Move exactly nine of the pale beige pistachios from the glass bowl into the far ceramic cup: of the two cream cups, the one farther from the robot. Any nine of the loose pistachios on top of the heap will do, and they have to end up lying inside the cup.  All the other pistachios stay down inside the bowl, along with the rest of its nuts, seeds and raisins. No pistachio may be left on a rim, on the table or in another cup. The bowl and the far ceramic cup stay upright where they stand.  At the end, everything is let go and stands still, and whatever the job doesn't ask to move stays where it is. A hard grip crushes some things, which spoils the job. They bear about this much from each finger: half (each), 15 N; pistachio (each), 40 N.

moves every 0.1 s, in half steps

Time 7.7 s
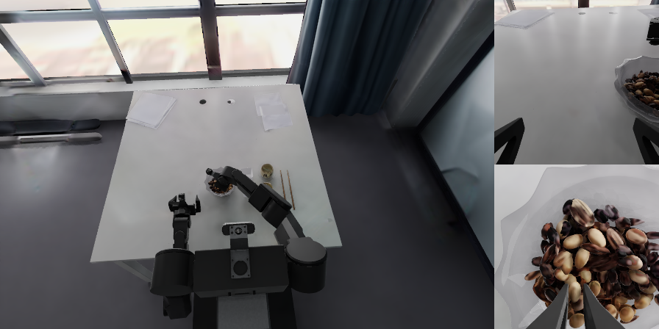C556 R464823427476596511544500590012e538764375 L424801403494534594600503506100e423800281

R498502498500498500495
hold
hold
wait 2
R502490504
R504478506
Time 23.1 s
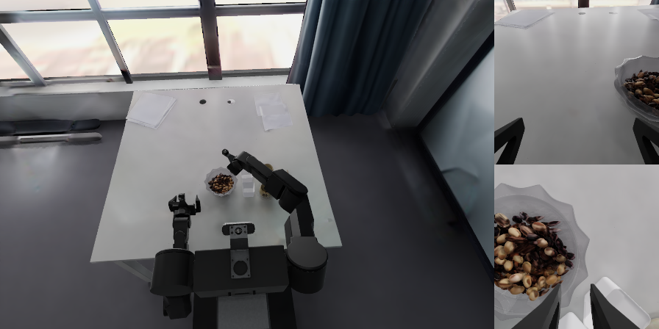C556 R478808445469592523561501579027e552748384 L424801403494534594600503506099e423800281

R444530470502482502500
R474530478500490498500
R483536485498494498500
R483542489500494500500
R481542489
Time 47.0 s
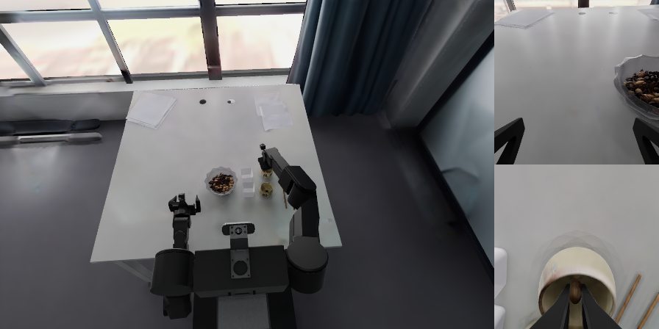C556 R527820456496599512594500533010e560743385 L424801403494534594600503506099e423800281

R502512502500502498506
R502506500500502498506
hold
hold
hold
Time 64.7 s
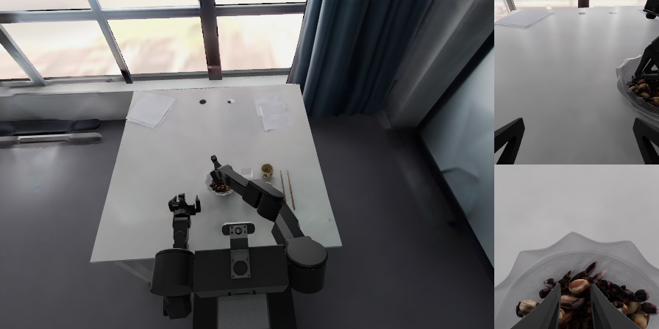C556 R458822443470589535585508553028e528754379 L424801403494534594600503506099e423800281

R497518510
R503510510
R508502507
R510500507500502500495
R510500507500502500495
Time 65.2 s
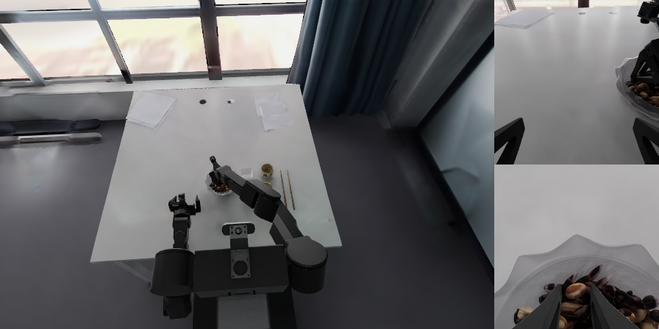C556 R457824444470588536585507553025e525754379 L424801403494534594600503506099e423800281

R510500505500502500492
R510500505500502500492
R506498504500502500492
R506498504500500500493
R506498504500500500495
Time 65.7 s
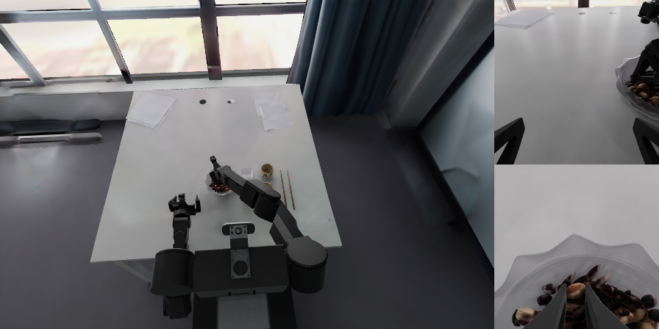C556 R457824444470588535585508553017e525754379 L424801403494534594600503506099e423800281

R506498504500502500495
R506498504500502500506
R506498502
R508488507
R505476510
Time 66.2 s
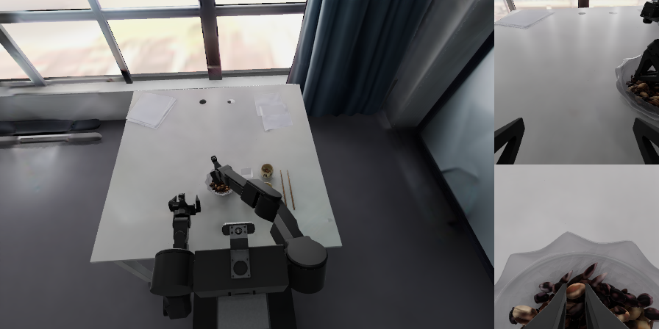C556 R459824444471589535585508552017e527754379 L424801403494534594600503506099e423800281

R503446508
R499414508
R483424507508494505500
R470452504508494507500
R472482494502496504500
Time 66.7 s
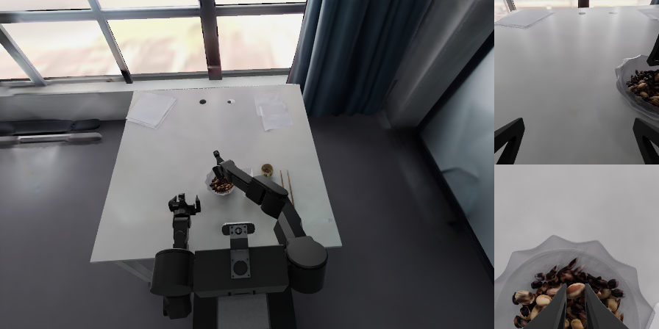C556 R462815446473589536586506550017e533752381 L424801403494534594600503506099e423800281

R476488494
R476488494
R478488494
R480488497
R486490497
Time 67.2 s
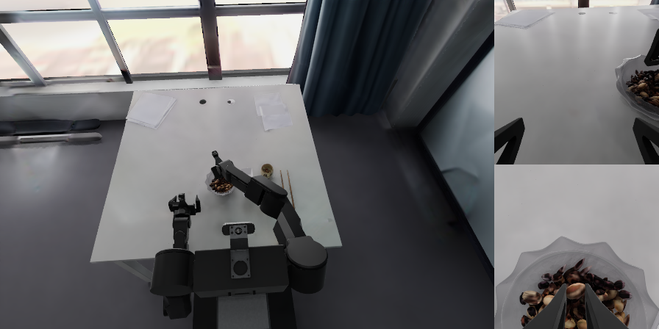C556 R460814445472589535586507551017e532752381 L424801403494534594600503506099e423800281

R494492500
R496494502
R498496502
R500496502
hold
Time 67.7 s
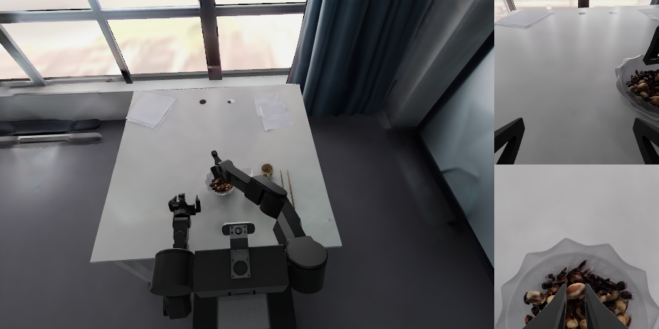C556 R460814445471589535585507552017e533751381 L424801403494534594600503506099e423800281

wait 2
R524494504
R548488507496502498500
R575488514494506496500
R589492521494508494500
R581492516494506494500
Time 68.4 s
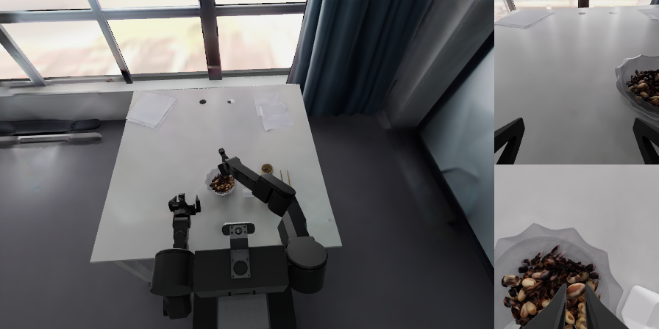C556 R472811446475592532587506549017e542751383 L424801403494534594600503506099e423800281

R573492511492506493500
R573492511492508493500
R579494516492508493500
R581496514490508493500
R583496514491510491500
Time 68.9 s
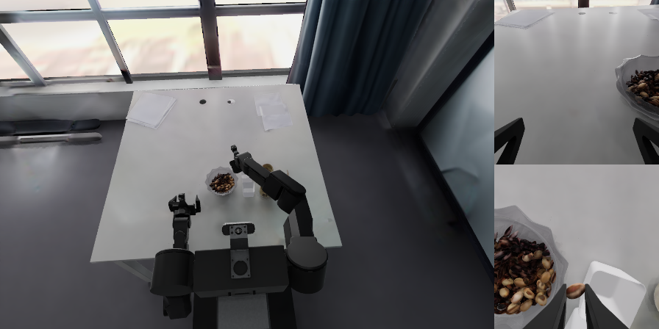C556 R489810448483595525590504544017e552748383 L424801403494534594600503506099e423800281

R579496514491510491500
R577496514490508493500
R581498514490508493500e536494497
R589500515491512491500e538494497
R591504517493512491500
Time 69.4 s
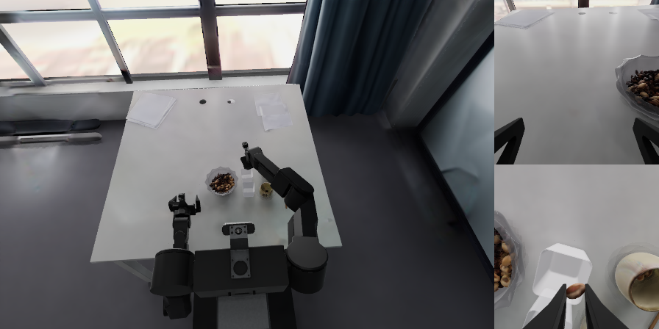C556 R504807450489598518592503540017e559746384 L424801403494534594600503506099e423800281

R593506515491510491500
R593502515491510491500
R587504514493510491500
R562506509496508496500
R552514506496508496500
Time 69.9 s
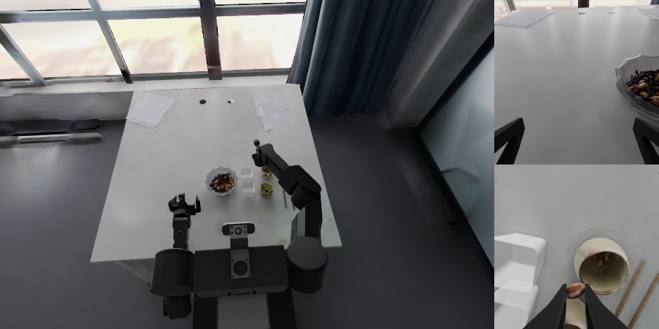C556 R519807453495599514593500536017e566743383 L424801403494534594600503506099e423800281

R548518505496506498500
R552518506496506498500
R550516506496506496500
R538520505498506498500e508488503
R526522504e500490504
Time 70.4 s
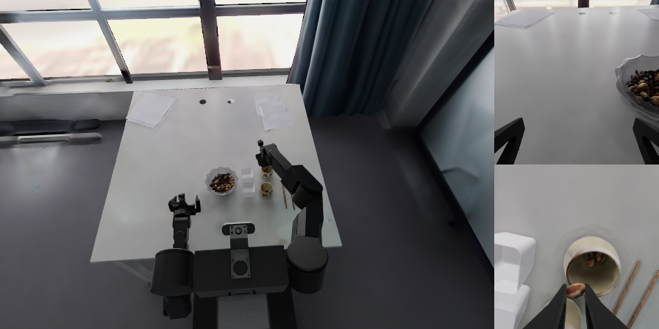C556 R523809454493599512594502535017e567742383 L424801403494534594600503506099e423800281

R532522504499502492500
R530524502498504494500
R524526502498504496500
R518526499
R516524497
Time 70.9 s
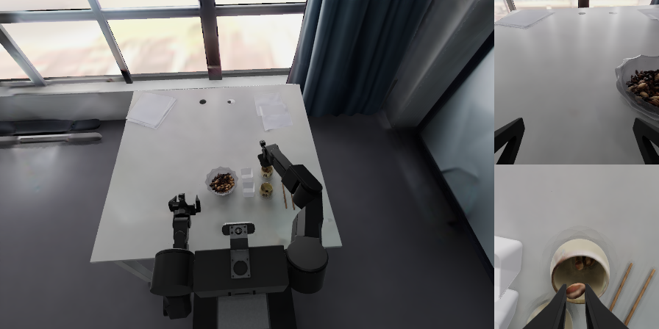C556 R526811455495599513594501534017e566741384 L424801403494534594600503506099e423800281

R512520495
R509518493
R509518493
R509518493
R509518493
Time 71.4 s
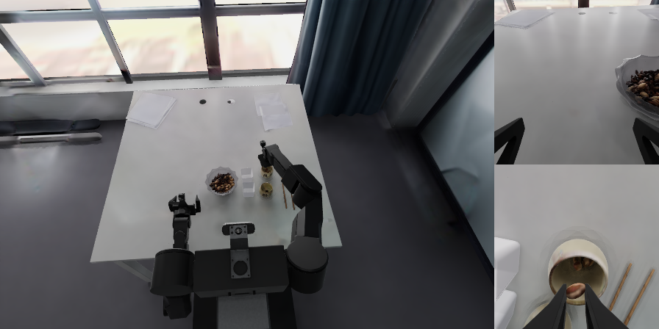C556 R527812455495599513594500534017e566741384 L424801403494534594600503506099e423800281

R508512495
R504510496
R502510496
R502508496
R500506496
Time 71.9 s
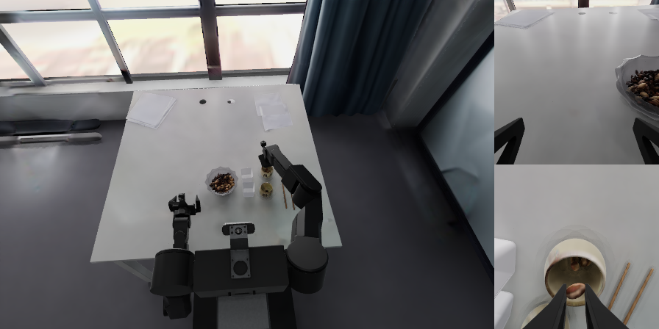C556 R528813455496599512594500533017e566742384 L424801403494534594600503506099e423800281

R500506496
R500504498
hold
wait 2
R498512502
R498524504
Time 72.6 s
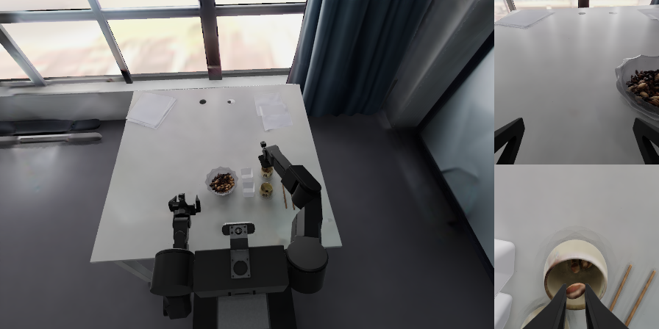C556 R527815456496599513594500534017e565742384 L424801403494534594600503506099e423800281

R498534500
R504536500
R508530501
R508522503
R506512502500502498514
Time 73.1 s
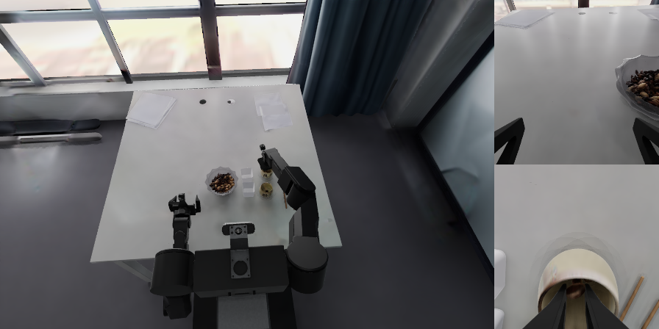C556 R527821456496599512594500533019e560744384 L424801403494534594600503506099e423800281

R504506500500502498506
hold
hold
hold
hold
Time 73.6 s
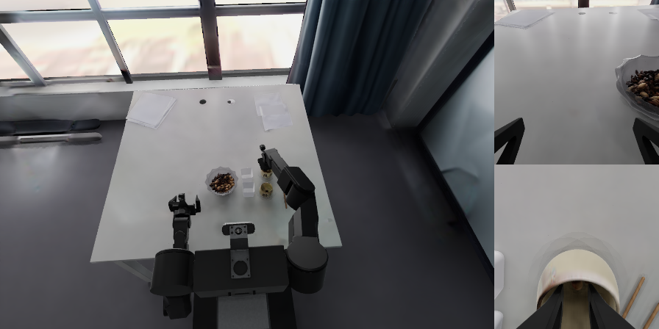C556 R527822456496599512594500533023e559744384 L424801403494534594600503506099e423800281

hold
R504494506
R505488510
R505466510
R501446510
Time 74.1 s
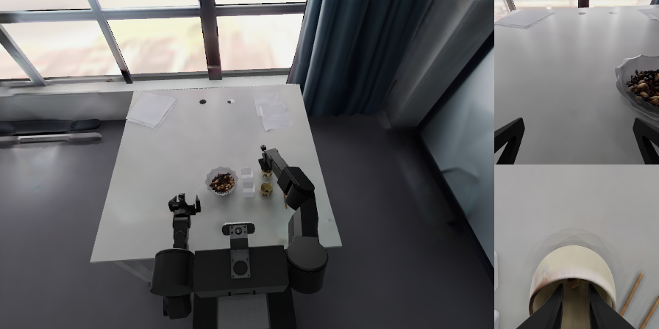C556 R528822455498600510595499532023e560744384 L424801403494534594600503506099e423800281

R495422514506494502500
R495410516508492503500
R469424510510482501500
R444446500512474501500
R424468490512466499500
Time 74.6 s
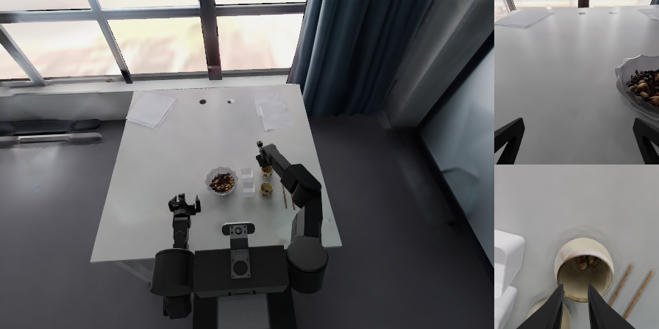C556 R523811454498599513590496543023e565741384 L424801403494534594600503506099e423800281

R423480488512462497500
R425488486512462497500
R425488484510460499500
R433490485510460497500
R439490487512462497500
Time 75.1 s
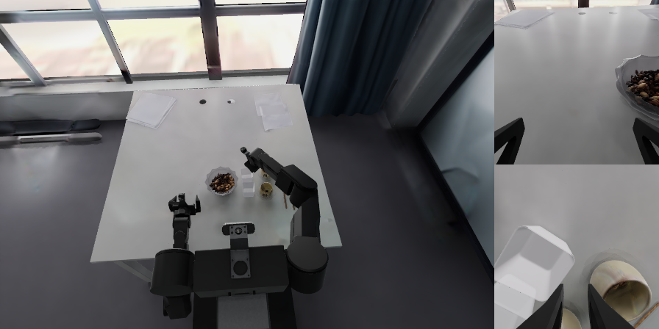C556 R508812450496598520571489569023e561741385 L424801403494534594600503506099e423800281

R437488487510462497500
R437486489512464497500
R436482491512464497504
R436480491512462497500
R438478495514462497500
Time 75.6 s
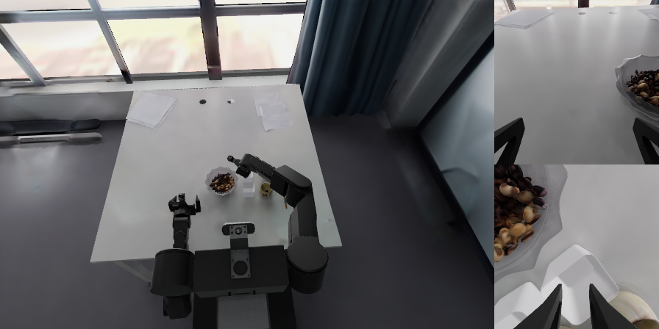C556 R495814445492596526545480587025e555740386 L424801403494534594600503506099e423800281

R436480491512462497500
R434480491512462497500
R432480491512464497500
R434484493512466495500e458490505
R438486495510470497500e458492503
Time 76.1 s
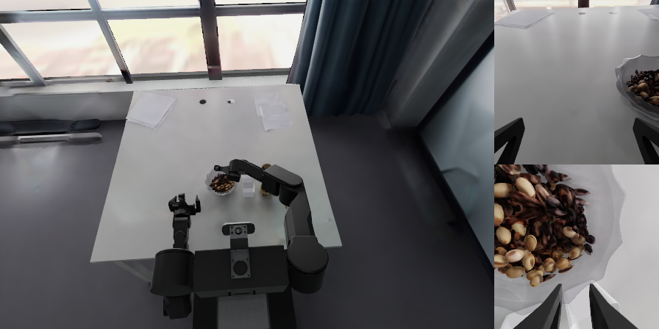C556 R479814441486594531512471595025e546739387 L424801403494534594600503506099e423800281

R460488499504484500500
R477498510506490498500
R483506515508490497500
R483508513506490496500
R481500509504492498500
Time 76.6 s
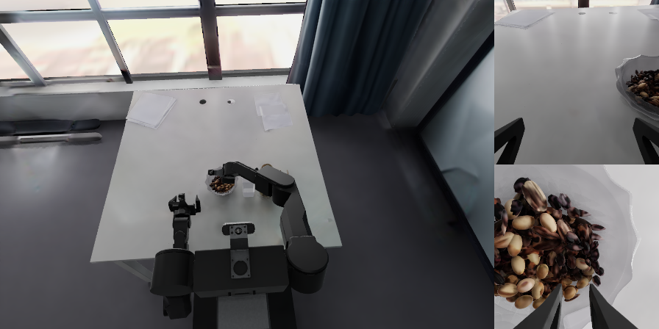C556 R471818440483593532501468595025e538739387 L424801403494534594600503506099e423800281

R493500512
R501502516502498500500
R499504516
R499504516
R497504512
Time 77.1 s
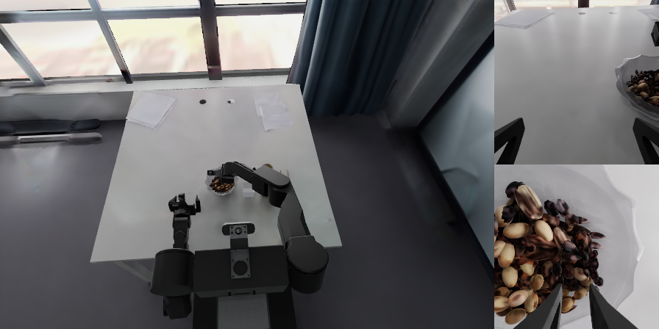C556 R470820442482593532500467595025e534739387 L424801403494534594600503506099e423800281

R497504512502498498500
R499504508
R501498508
R502496506
R502496504
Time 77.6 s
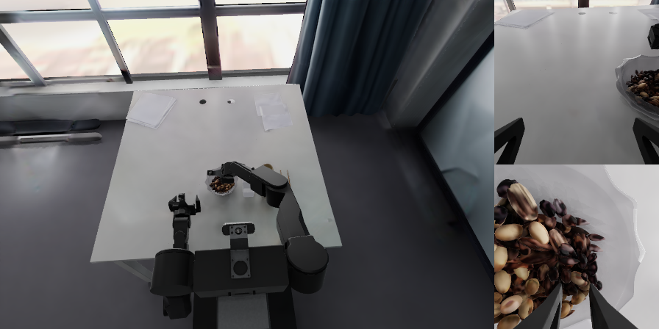C556 R470821443482593532499467594025e531739386 L424801403494534594600503506099e423800281

R500494504
R498494502
R498494504
R498494504
R500496502
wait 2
R499504508
R499512514
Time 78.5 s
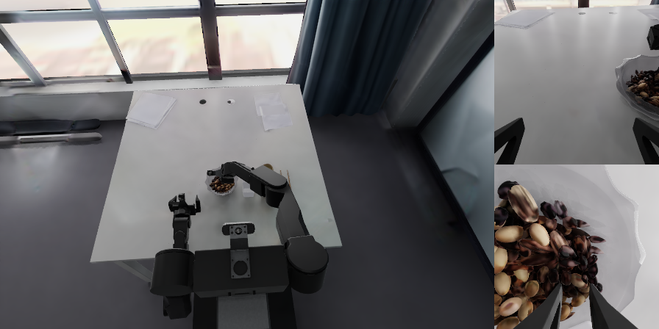C556 R469822443482593532498467594025e530739386 L424801403494534594600503506099e423800281

R499516516
R501518512
R505514508
R510508505
R506506502500502498495
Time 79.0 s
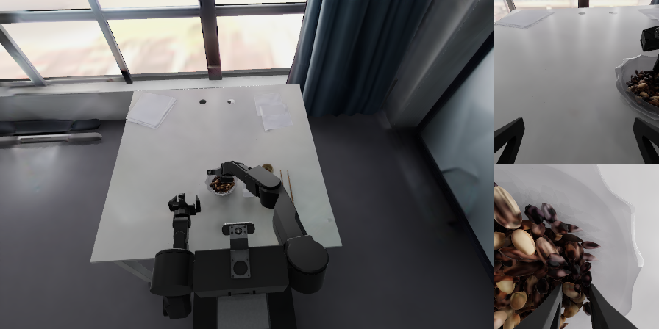C556 R469824445482593533498466594025e525739385 L424801403494534594600503506099e423800281

R504504500500502500495
R502504498500502500492
R500504496500500500492
R500504496498500500493
R500504496498500500494
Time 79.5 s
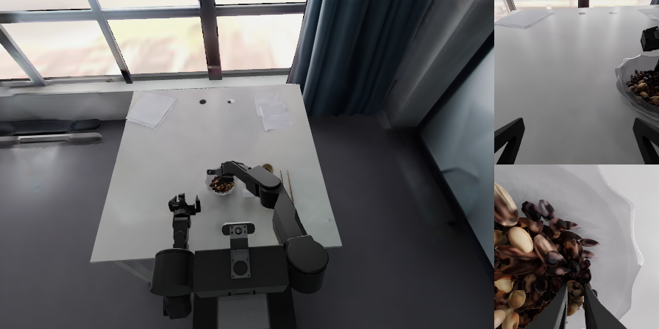C556 R469824446483593533498466594015e524739385 L424801403494534594600503506099e423800281

R502504498500500500495
R500504498500500500495
R500504496498500500506
hold
R502490502
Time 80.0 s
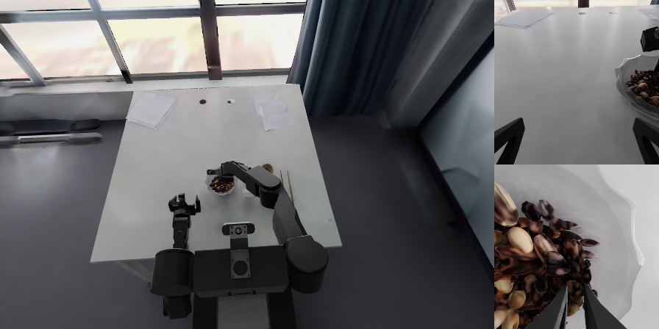C556 R469824446483593533499466594015e525738385 L424801403494534594600503506099e423800281

R504478506
R507446509
R511416511
R503424520506498506500
R489450519508498507500
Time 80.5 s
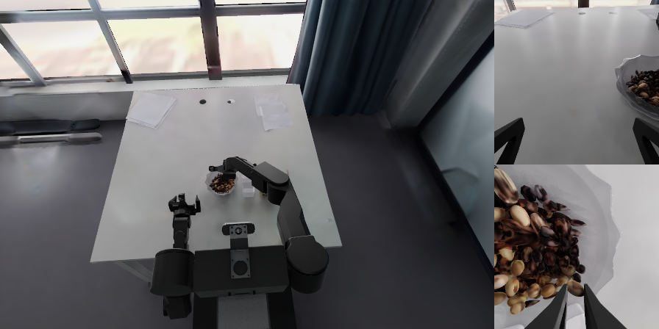C556 R473816446485593532499467594015e533736387 L424801403494534594600503506099e423800281

R486478505
R486482503
R490482505
R490484505
R492488503
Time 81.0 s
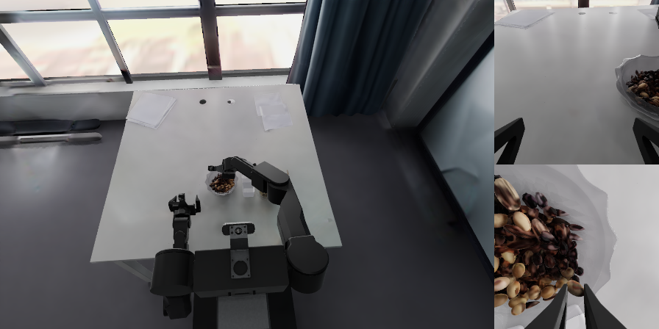C556 R472815446484593532499467594015e533735388 L424801403494534594600503506099e423800281

R494488504
R496490504
R496490504
R498494504
hold
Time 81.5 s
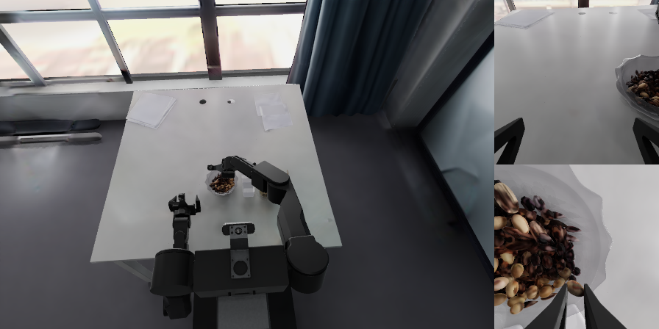C556 R471814446483593533498466594015e533735388 L424801403494534594600503506099e423800281

hold
hold
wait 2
R526494504496510502500
R550486508494522504500
R571484513494530504500
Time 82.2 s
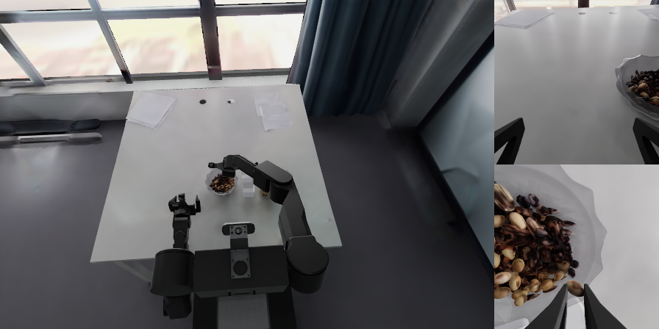C556 R475811447485593532509468595015e537735388 L424801403494534594600503506099e423800281

R583492512490536503500
R568500503489536507500
R554506496489534507500
R553518488485534507500
R555520492485534507500
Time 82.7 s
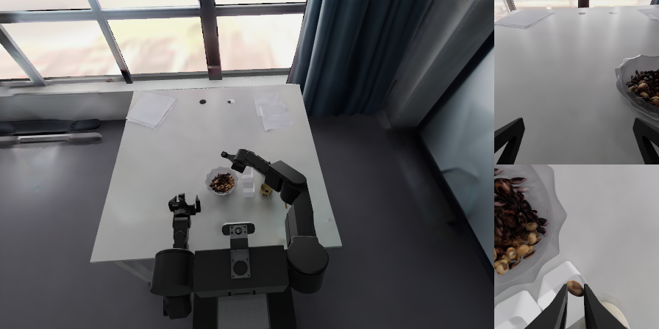C556 R490807451491595529541477588015e550737388 L424801403494534594600503506099e423800281

R559518494488536505500
R558516496488536505500
R557518492485534507500
R557518494488536505500e533532484
R560518496488538505500e533530484
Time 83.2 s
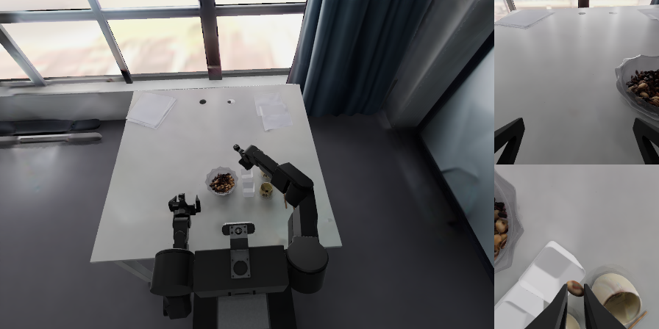C556 R502806452495597523569487571015e558740386 L424801403494534594600503506099e423800281

R559520494488538505500
R562516497488536505500
R564516497488536505500
R572518497488536505500
R573520495488534505500
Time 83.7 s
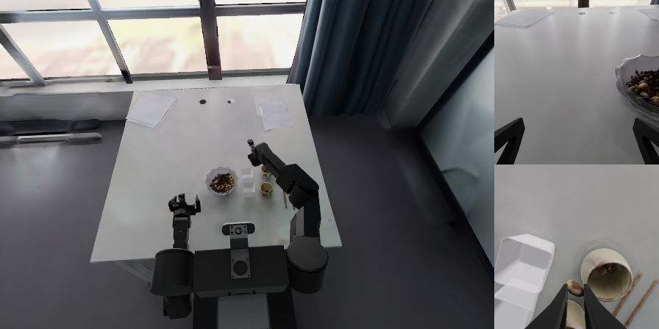C556 R515805454496598517589496546015e563742384 L424801403494534594600503506099e423800281

R557520494490522501500
R549526494492514501500
R546532495492514501500
R552534496492516499500e516498497
R551532494492514497500e514498497
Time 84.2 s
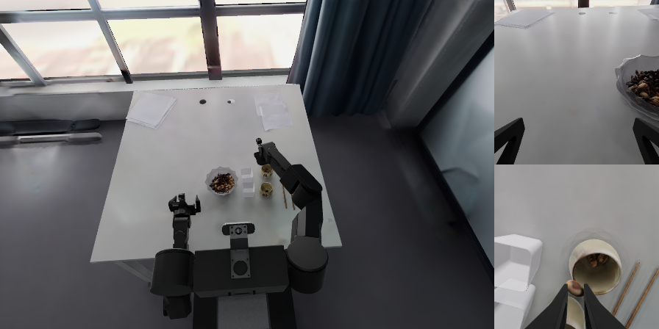C556 R522806454493599513594502535015e566742384 L424801403494534594600503506099e423800281

R544532497497506492500
R528528500
R524532498
R522532498
R518534495
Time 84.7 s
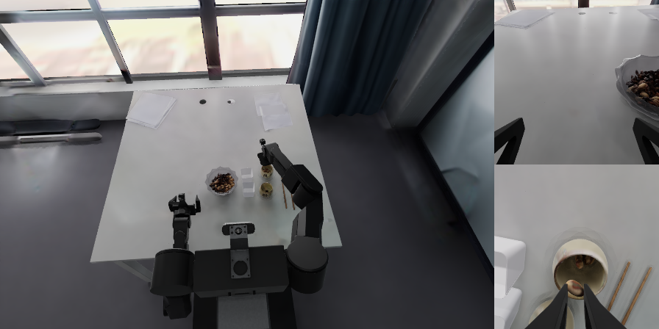C556 R526809456495599514594501533015e567742384 L424801403494534594600503506099e423800281

R513536493
R511534491
R513530487494502496500
R513526487496500496500
R513526487
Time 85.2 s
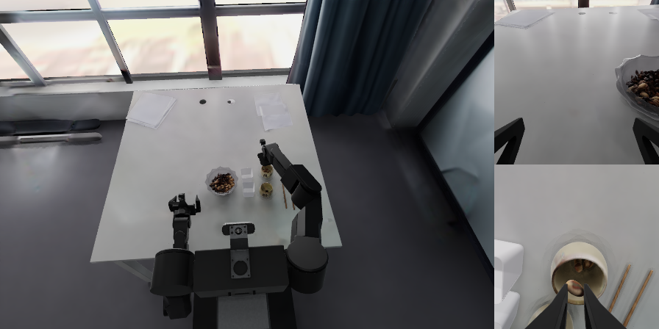C556 R526810457494599514594501533015e566742384 L424801403494534594600503506099e423800281

R511526487
R513526487496500496500e500502500
R511520489
R510508497
R510502501
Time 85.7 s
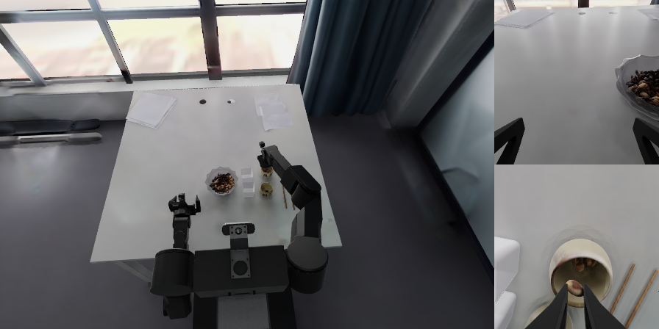C556 R526813455496599512594499534015e565742384 L424801403494534594600503506099e423800281

R508502501
R508502501
R504502500
hold
hold
